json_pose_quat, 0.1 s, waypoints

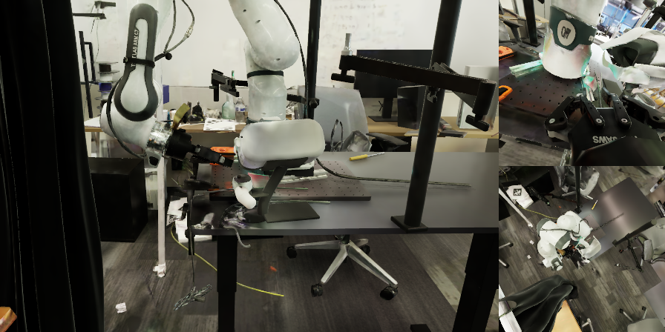R 115 102 99, -93 -7 -37, -20 93 32, 36. Camera 75 1127 435, -2 -95 -32, -100 2 0
{"arm": {"position": [0.115, 0.102, 0.099], "rotation": [0.555, 0.177, -0.809, -0.077], "gripper": 0.036}}

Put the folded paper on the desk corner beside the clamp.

{"arm": {"position": [0.087, 0.101, 0.092], "rotation": [0.552, 0.171, -0.813, -0.074], "gripper": 0.037}}
